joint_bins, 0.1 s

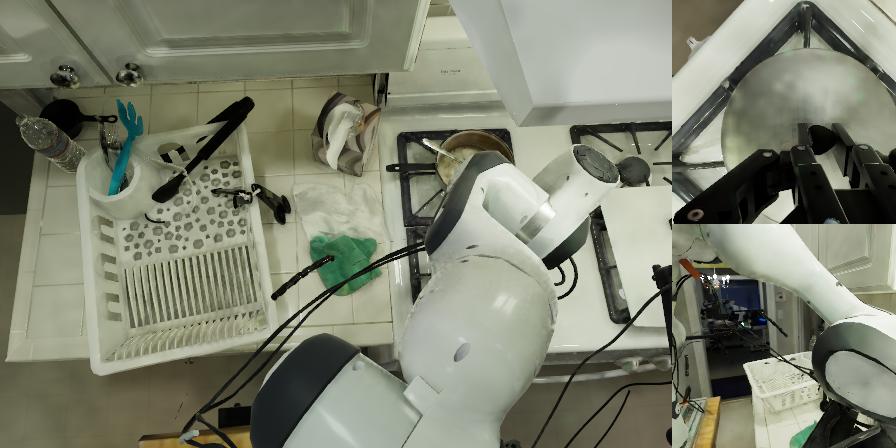R joints -30 27 -15 -108 7 117 1, 392 -375 97, -23 22 -95, 75 67 -3, 22. Camera 254 -98 975, 28 -2 -96, -8 -100 0

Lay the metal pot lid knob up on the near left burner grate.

127 131 128 130 128 127 127 0
